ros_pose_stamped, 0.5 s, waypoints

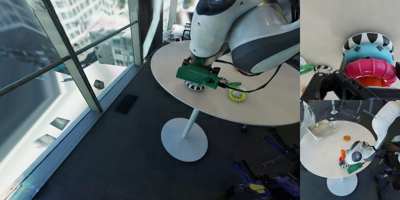R 624 24 60, 24 -46 -86, 89 46 -1, 83. Camera 356 454 378, 59 -37 -72, -52 -85 1
pose: {position: {x: 0.6238, y: 0.0238, z: 0.0604}, orientation: {x: 0.499, y: 0.824, z: -0.141, w: 0.228}}
gripper: {position: 0.0826}

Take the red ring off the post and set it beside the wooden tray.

pose: {position: {x: 0.6217, y: 0.0248, z: 0.0962}, orientation: {x: 0.499, y: 0.824, z: -0.142, w: 0.228}}
gripper: {position: 0.0429}
